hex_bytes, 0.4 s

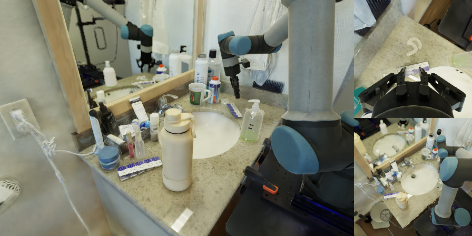R 307 403 915, 30 95 -11, -15 -7 -99, 38. Camera 499, 0 51 86, 100 0 0

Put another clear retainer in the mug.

A2D7919A971075AD928DB
